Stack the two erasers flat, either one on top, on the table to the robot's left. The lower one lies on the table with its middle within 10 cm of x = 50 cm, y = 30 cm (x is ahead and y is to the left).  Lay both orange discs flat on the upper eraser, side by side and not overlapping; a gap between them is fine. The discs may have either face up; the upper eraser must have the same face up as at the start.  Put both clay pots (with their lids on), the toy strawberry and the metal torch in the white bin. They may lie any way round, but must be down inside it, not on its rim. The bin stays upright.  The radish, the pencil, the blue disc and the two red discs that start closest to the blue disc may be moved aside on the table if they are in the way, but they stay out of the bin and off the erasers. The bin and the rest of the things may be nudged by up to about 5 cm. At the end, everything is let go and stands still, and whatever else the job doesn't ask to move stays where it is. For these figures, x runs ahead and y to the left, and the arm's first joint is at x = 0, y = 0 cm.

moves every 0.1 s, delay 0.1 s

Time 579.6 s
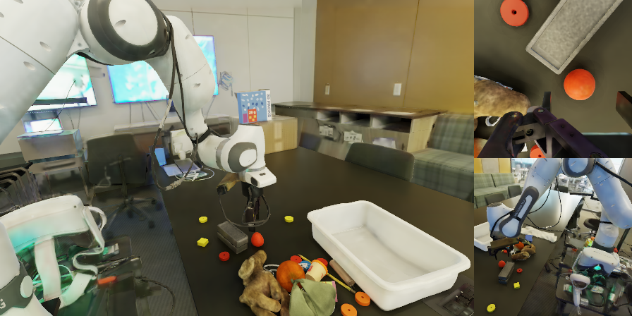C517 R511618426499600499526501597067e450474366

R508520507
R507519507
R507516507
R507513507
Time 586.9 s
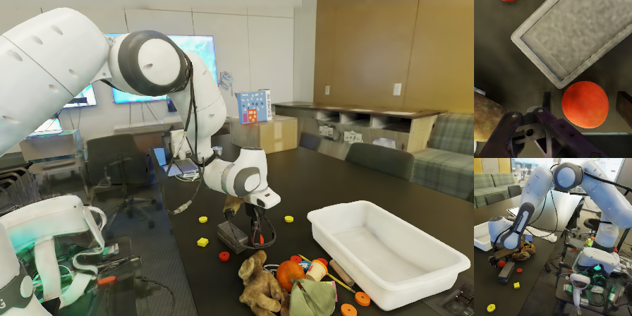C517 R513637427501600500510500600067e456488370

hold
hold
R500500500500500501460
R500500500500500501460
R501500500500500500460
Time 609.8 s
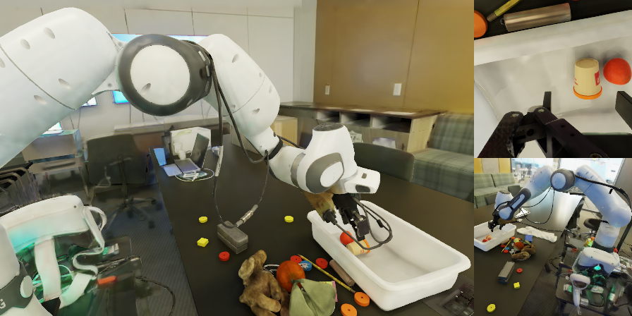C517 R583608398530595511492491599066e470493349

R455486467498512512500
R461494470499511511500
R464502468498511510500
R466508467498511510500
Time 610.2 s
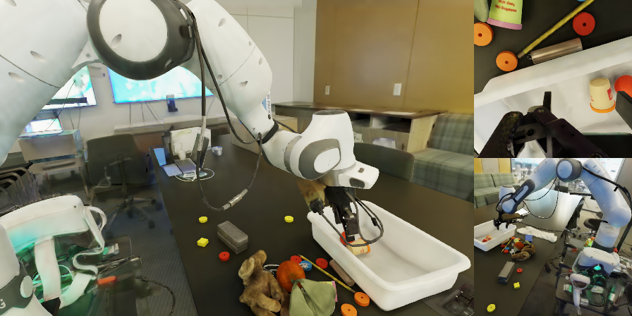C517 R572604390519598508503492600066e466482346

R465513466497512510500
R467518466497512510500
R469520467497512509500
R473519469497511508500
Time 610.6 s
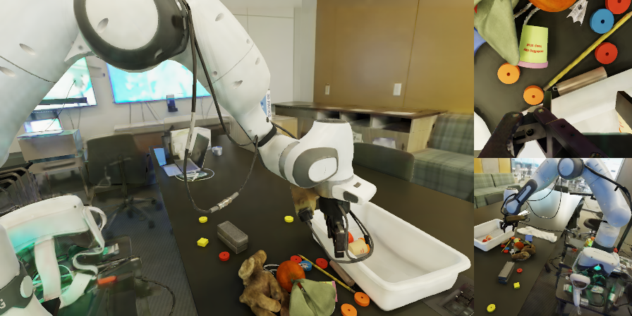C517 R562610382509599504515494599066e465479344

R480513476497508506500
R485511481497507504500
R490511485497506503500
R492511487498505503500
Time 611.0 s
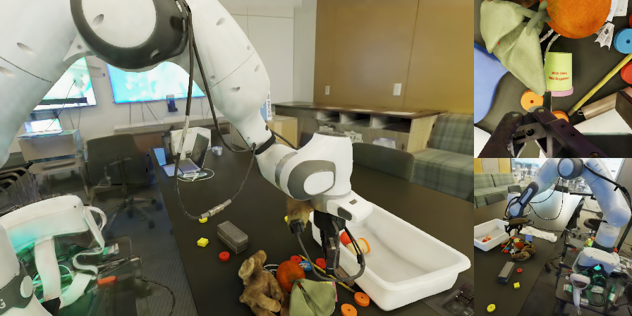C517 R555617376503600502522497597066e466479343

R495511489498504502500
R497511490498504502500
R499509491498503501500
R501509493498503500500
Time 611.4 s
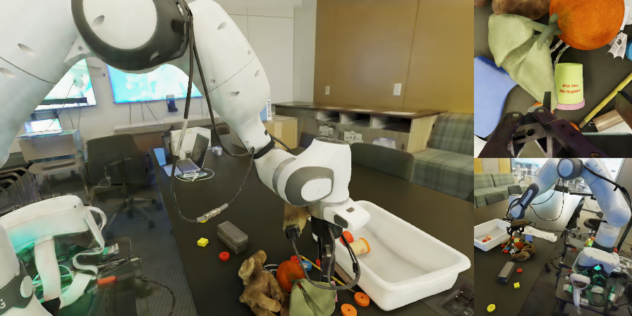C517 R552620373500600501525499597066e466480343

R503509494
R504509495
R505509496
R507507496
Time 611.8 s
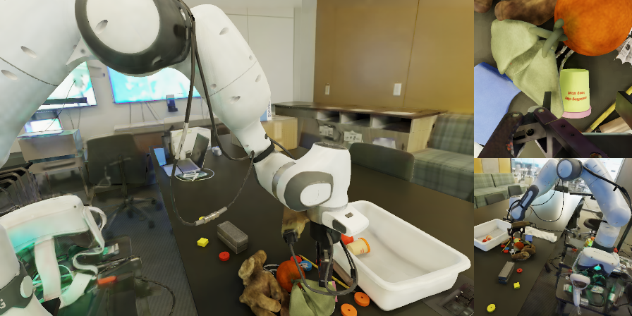C517 R551623372499600500526500597066e467481343

R508504497
R510502497
R510501498
R510501498
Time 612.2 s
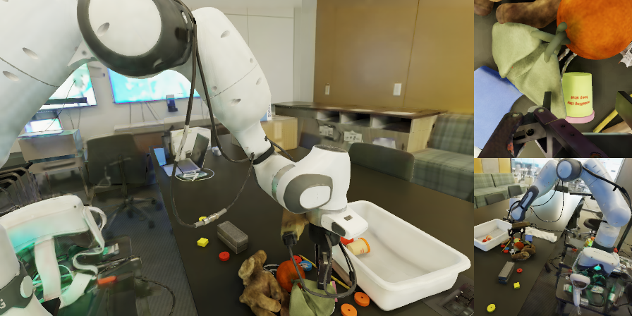C517 R550624372498600500526500597066e467481343

R510501498
R510501499
R508501500
R505501501
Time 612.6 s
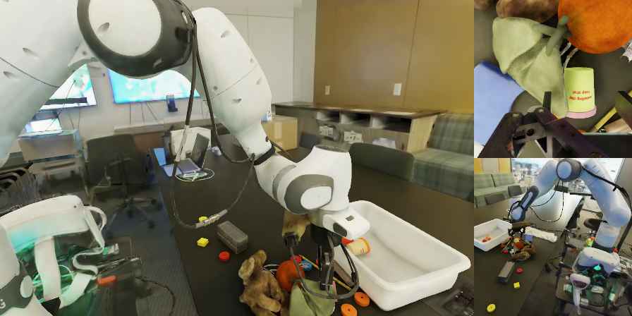C517 R552624371500600500527500596066e467482343

R502501502
R501501501
hold
hold
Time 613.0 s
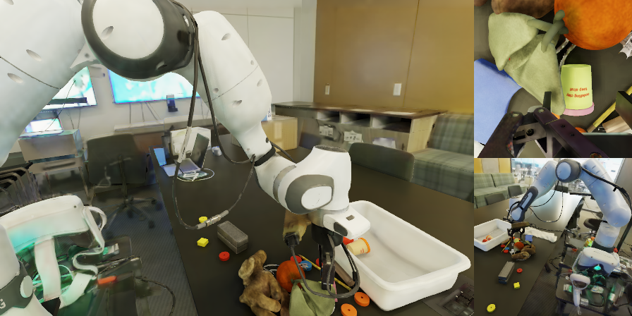C517 R553624372501600499527500596066e467483344

hold
hold
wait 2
R499498500500497501508
R499496500500494501508
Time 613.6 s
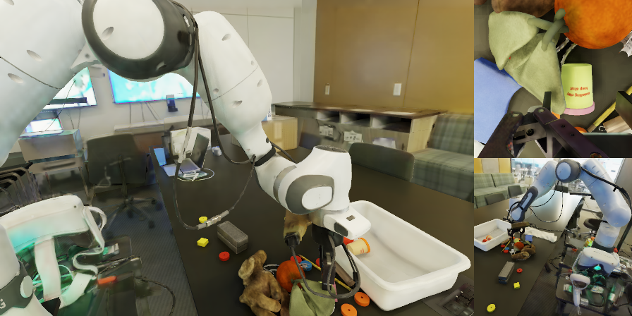C517 R553624372501600499527501596067e467483344

R499492500500487501506
R499488500500480501500
R498487499501475502500
R497486498501472502500
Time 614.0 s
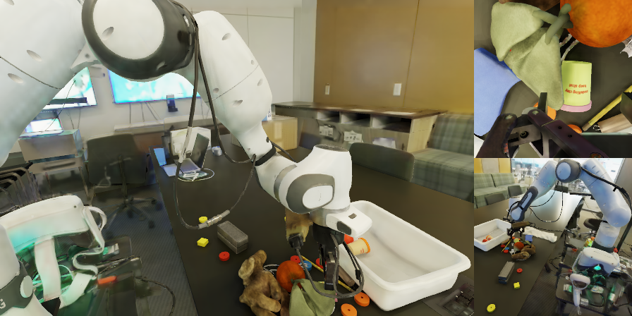C517 R553624372501600499520501598074e467483344

R496487497501471503500
R496489495500470504500
R495491496500470504500
R495492496500470504500
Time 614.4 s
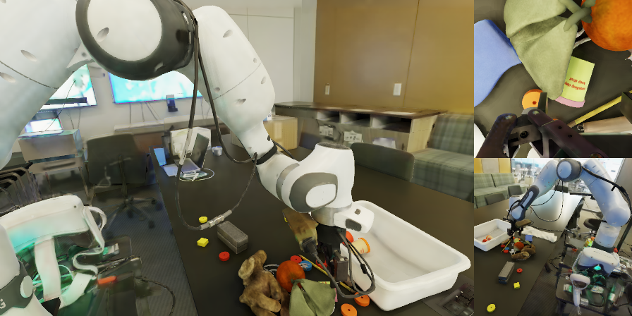C517 R554622372501600501490500600074e468482340

R496493497501470504500
R496494497501470504500
R497495496501469504500
R498496496501469504500
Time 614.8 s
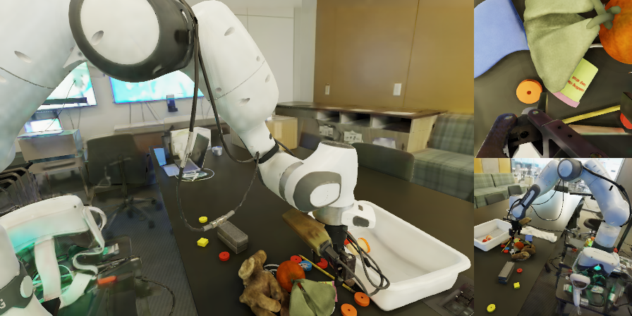C517 R554621372499600501466498594074e469482338

R499497497501470504500
R500498498501470504500
R500499498501470503500
R501499498502469503500
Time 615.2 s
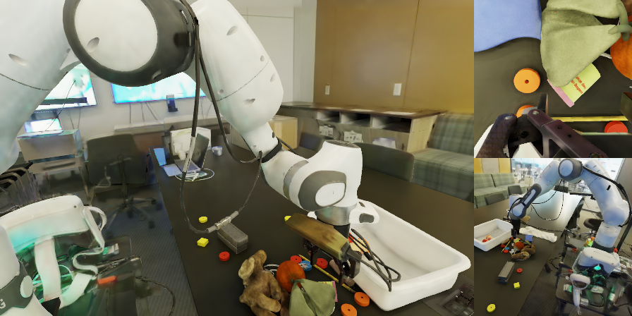C517 R554621371496600502438496579074e470483334

R501499497502469503500
R501499497502470503500
R501502497502472503500
R501504497502473502500
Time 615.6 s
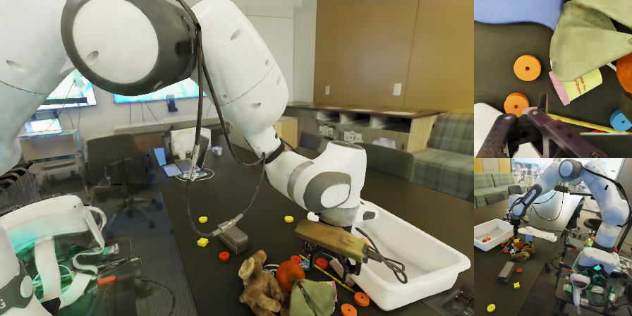C517 R554621371494600502419494558074e471485331

R500504498501479502500
R500504498501483502500
R500504498501486502500
R501501498501489501500
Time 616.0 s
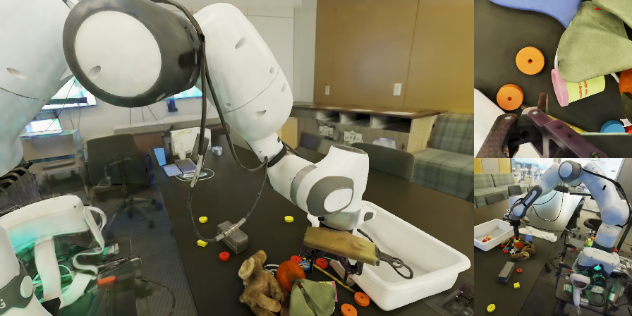C517 R554623371493600503410493543074e472487330

R501499498500492501500
R501497498500495501500
R500496498500496501500
R500496498500496501500
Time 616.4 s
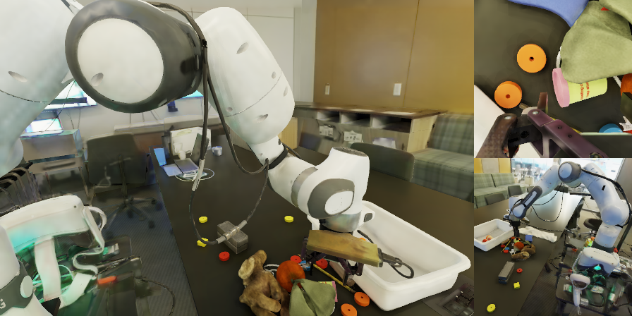C517 R554624371493600503408492538074e473488329

R500497498500496501500
R500497498500497501500
R500498498
hold
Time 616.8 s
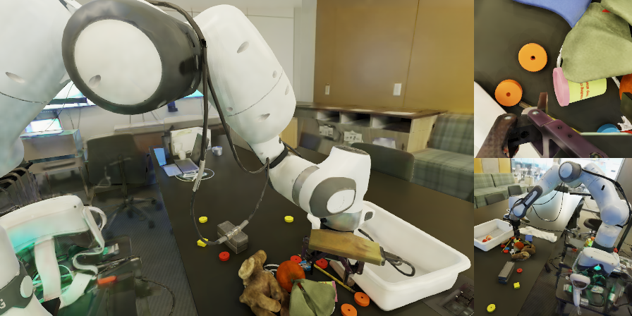C517 R554624371492600503407492535074e473488328

hold
hold
hold
hold
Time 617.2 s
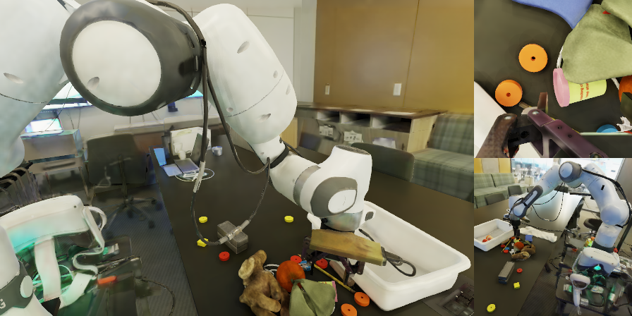C517 R554623371492600503406491534074e473488327

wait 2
R500503500
R499506500
R499514500
R499518501
R500518501
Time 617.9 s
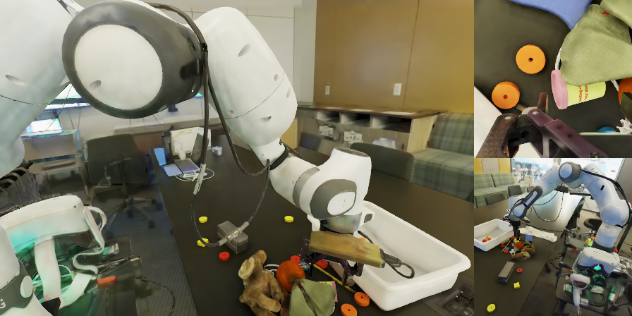C517 R553625371491600503406491534074e473489327

R502517501
R503515501
R505514501
R505513502
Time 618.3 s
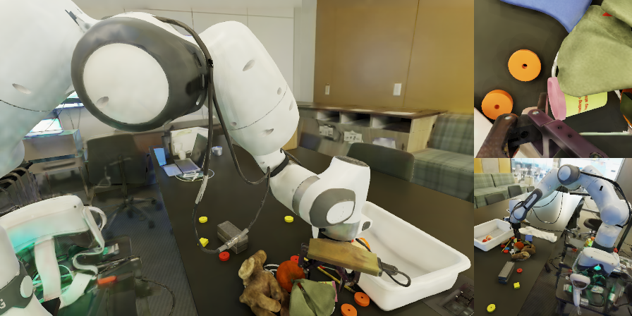C517 R552630371489599503407489534074e474492327

R505512501500501497500
R505511501500501497500
R505511501499501497500
R506509501499500497500
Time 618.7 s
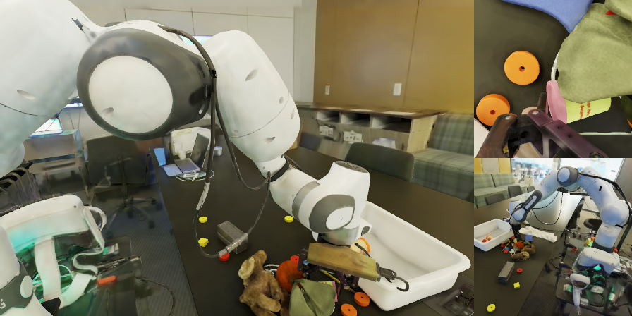C517 R551633371489599503407488534074e475494327

R506507501499500496500
R506505500499500496500
R505503500499501497500
R505503500499501497500
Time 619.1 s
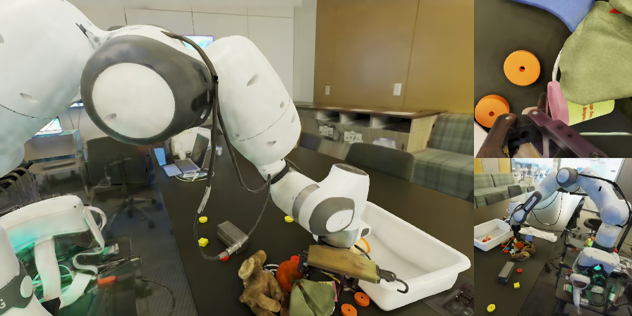C517 R552634371489599503407489534074e475495328

R505502500499501497500
R504502500
R502501501
hold
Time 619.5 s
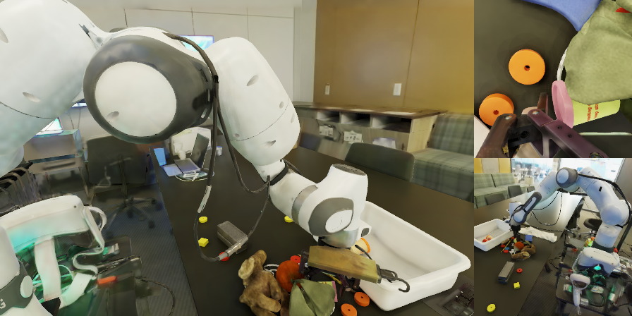C517 R553634371491600502406491533074e475495329

hold
hold
hold
hold
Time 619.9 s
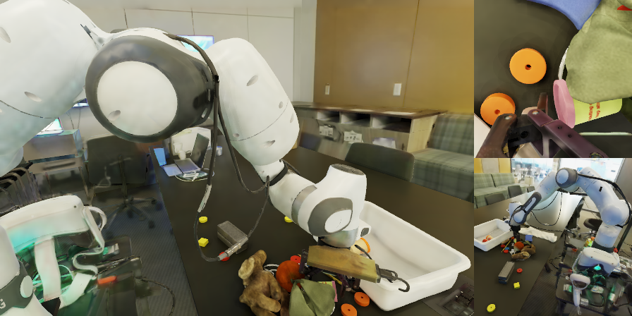C517 R553635371492600502406492534074e475495329

hold
hold
R499500500501500500460
R499500500501500500460
R498500500500500500460
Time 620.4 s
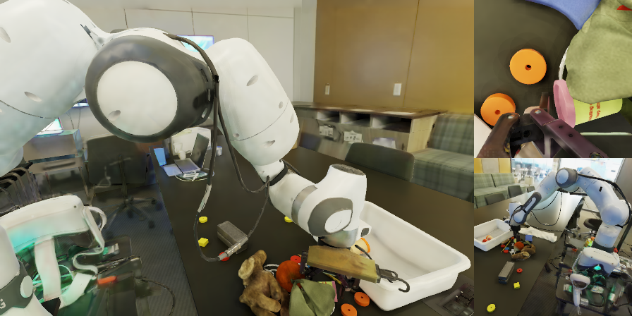C517 R553635371492600502407492535066e475495329

R498500499500500500460
R498500499500500500460
R498500499500500500460
R498500499
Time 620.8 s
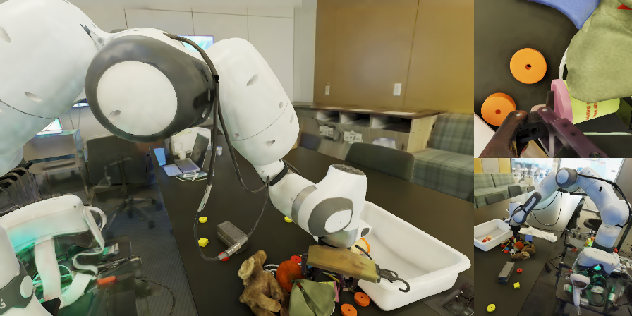C517 R553635371492600502407492535061e475495329

R498500499
R498500499
R498500499
R498500499
R498500499
R498500499
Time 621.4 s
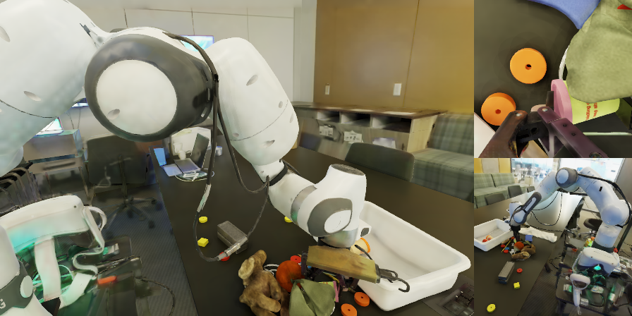C517 R553635371493600502407492535061e475495329

R498500499
R498500499
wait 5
R499499501
R500498503
R499493508
R499487513
R502472518500502500490
R506456522500504498490
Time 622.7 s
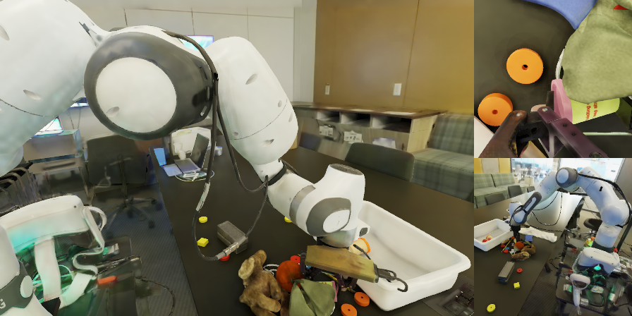C517 R552634372492600502407492535061e475494330

R514436520501509496490
R519423516501513494490
R524417511501518493490
R526417508501520492490
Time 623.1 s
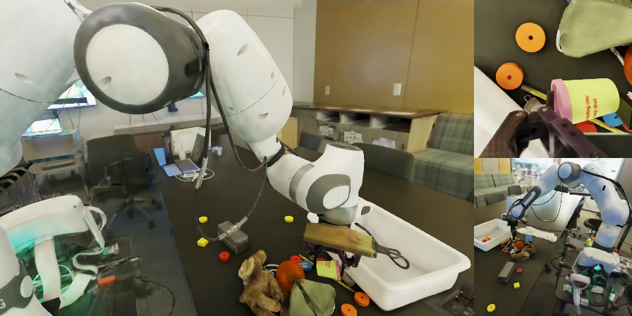C517 R558620377498600505410496544061e472487331

R532430510502522491490
R538444513503522491490
R542470516503521492490
R548491519504519492490
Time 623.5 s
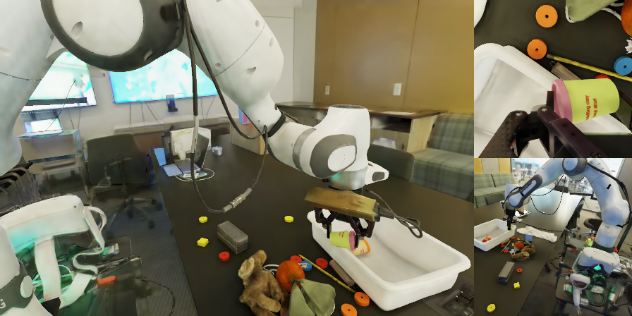C517 R567600379508599507423502563061e468478332

R548505521504516492490
R548521522505515491490
R548531522505515491490
R547537521506515491490
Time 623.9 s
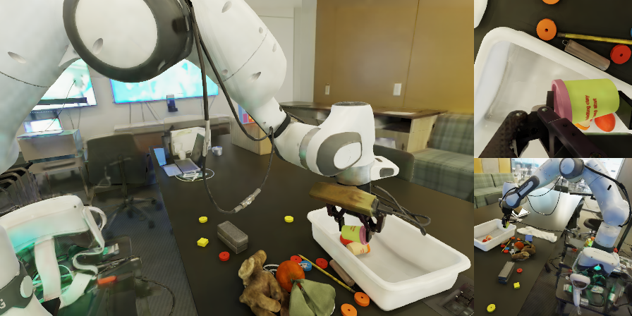C517 R576601382516598508435504576061e469483336

R544541520506514492490
R542542519506513492490
R539541518506512492490
R534532517504509493490
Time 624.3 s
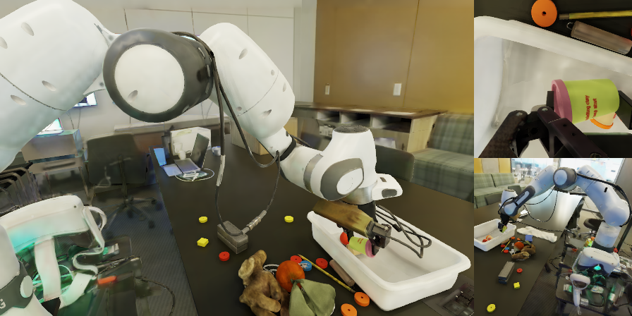C517 R584613385523597510448503585061e473495339

R531528516504507493490
R529523515503506494490
R527520514503505495490
R525517512502504495490
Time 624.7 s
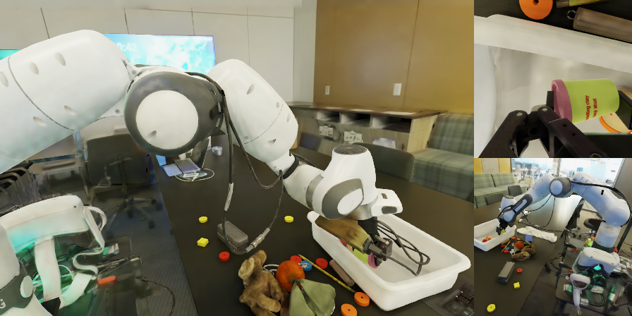C517 R588622387527596511454502589061e475505342

R523514512502503495490
R520511511502502495490
R517506510501501496490
R516505509501501496490
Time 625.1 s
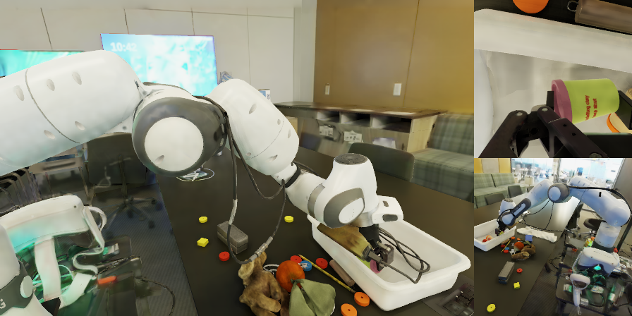C517 R592628388529595512457502590061e476513343

R515505509501501497490
R515506509501501497490
R514508508
R513507508
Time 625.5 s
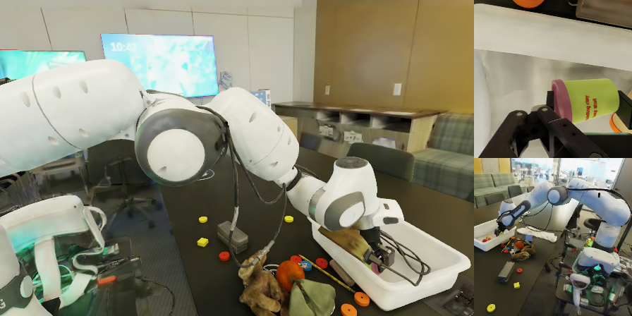C517 R593630389530595512458501591061e476517343

R511504507
R510501506
R509499506
R509498506
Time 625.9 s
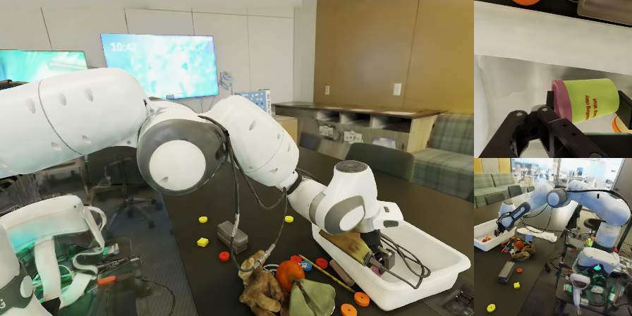C517 R594632389531594513458501591061e476520344

R508498506
R507498505
R507496503
R507495501
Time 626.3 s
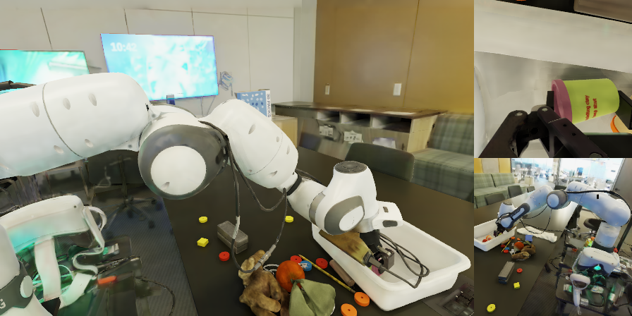C517 R595632391531594513458502591061e476522344

R505495499
R503497499
hold
hold
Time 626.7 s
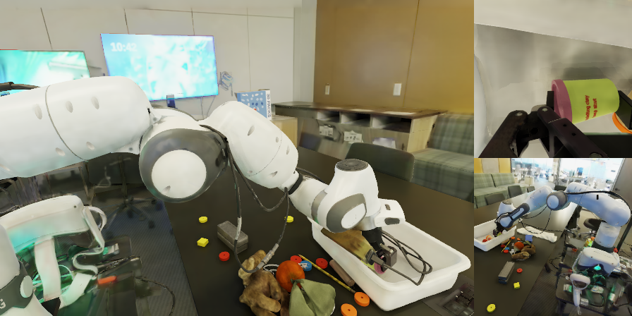C517 R597631391532594513458502591061e475523345

hold
hold
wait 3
R499499499500500500514
R499499499500500500514
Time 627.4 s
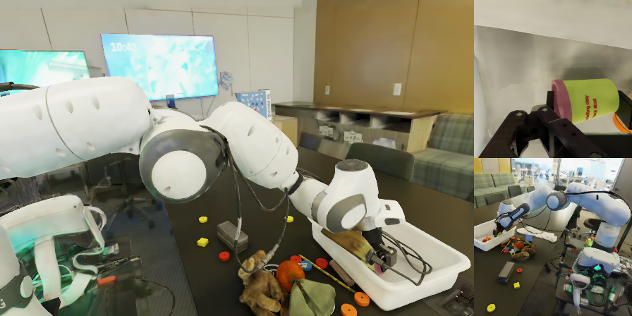C517 R596631391532594512459502591061e475523345

R499499499500500500514
R499499500500500500509
hold
hold
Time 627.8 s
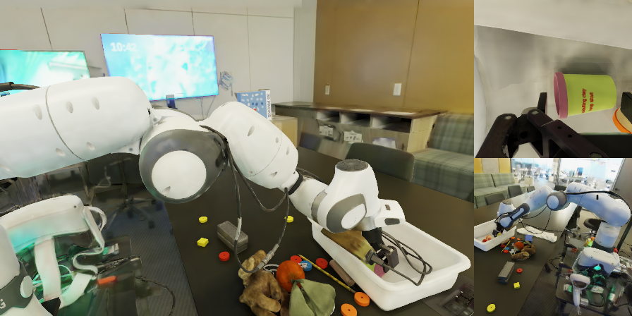C517 R596631391532594512459502591075e475523345

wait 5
R497494499
R495489498
R489474496500498500500
R483462493501496499500
R473448489502492499500
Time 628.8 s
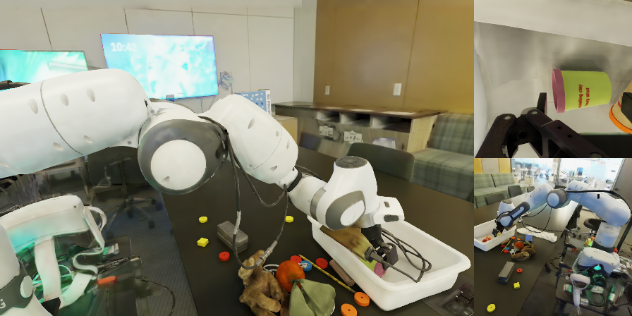C517 R596628391533594513458502591076e475518344

R463440485503488499500
R450439484503483499500
R441440484503481499500
R434455484503480499500
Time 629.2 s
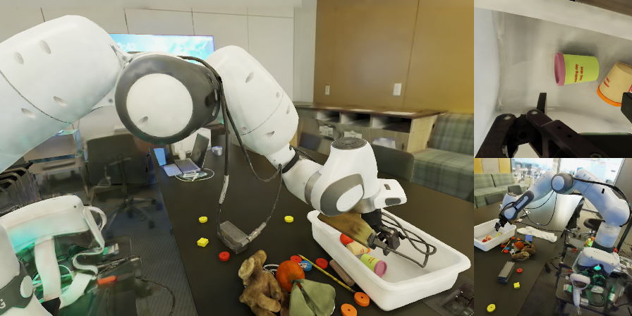C517 R590612387534592519451500587076e474498338

R433469485503481498500
R445480489502484497500
R452497490502484495500
R458509492503483494500
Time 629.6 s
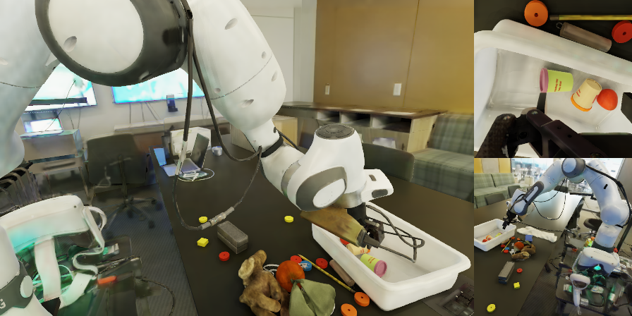C517 R574604382531591526440498580076e469481327

R469511496503486495500
R478520498503487494500
R487524501504488494500
R492528505504488493500
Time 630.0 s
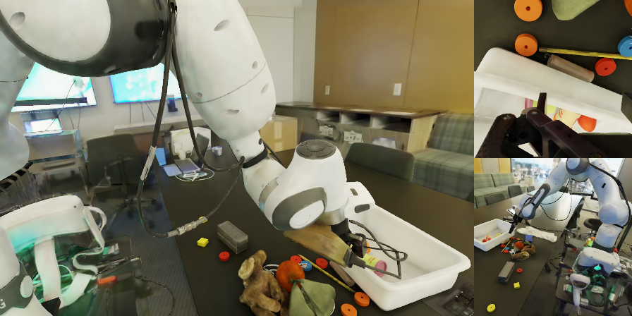C517 R562610378530590531431498572076e469479320

R499523508505490494500
R505521510504492494500
R509518511504493494500
R512515512504494494500
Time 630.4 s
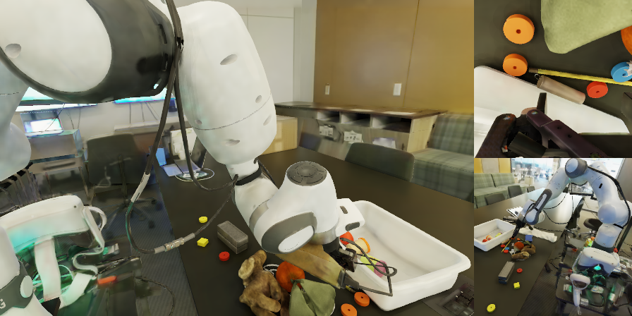C517 R557618378529590534426498567076e471483316

R514513511504494494500
R516511510503495495500
R518508509503495495500
R520507510503496495500
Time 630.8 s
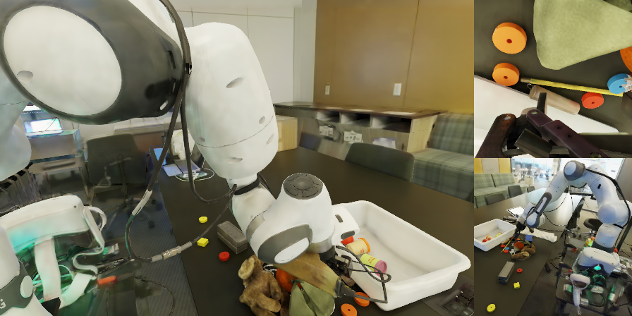C517 R555623378528589536424498565076e472487316

R521506511503497495500
R521507511503497495500
R521506512503497495500
R520504512503497495500
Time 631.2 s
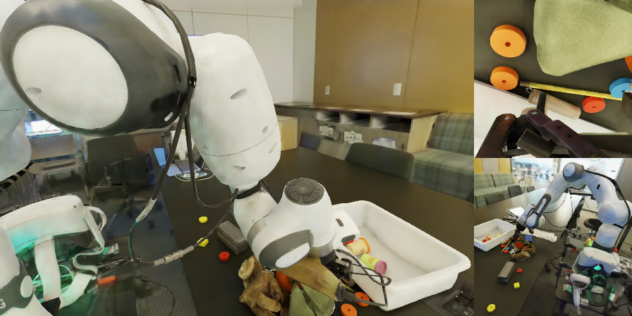C517 R555625379528589536424498564076e473489315

R519502511503497495500
R519500510503497495500
R519499510503497495500
R518498509502497495500
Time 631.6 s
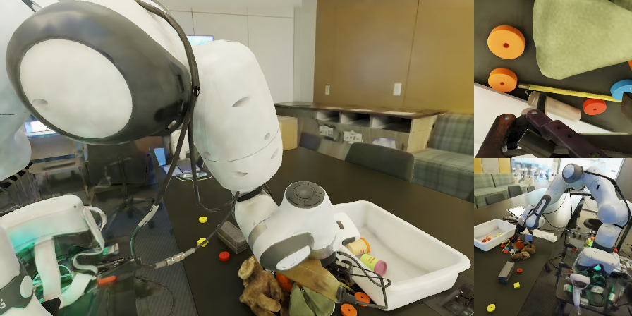C517 R556627379528589536423498564076e474491315

R518498509502497495500
R516499507502498496500
R512500504502499497500
R507500501
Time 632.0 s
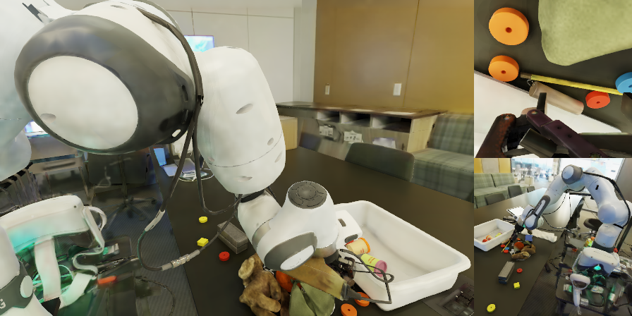C517 R558626381530588538422500563076e474493315

R503500500
hold
R498498500
R498498501
